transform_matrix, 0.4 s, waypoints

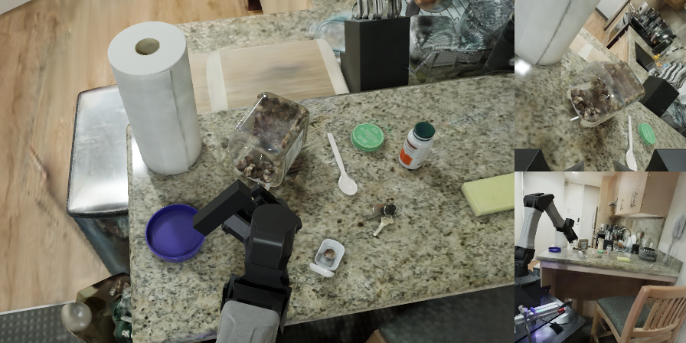R 488 192 121, 73 57 -38, 65 -44 62, 34. Camera 144 6 817, 47 30 -83, 55 -83 1
matrix: -0.188 0.653 0.734 0.488 0.700 -0.436 0.566 0.192 0.689 0.620 -0.375 0.121; gripper: 0.034

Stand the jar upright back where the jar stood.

matrix: -0.710 0.318 0.629 0.493 0.603 -0.187 0.775 0.259 0.364 0.930 -0.059 0.142
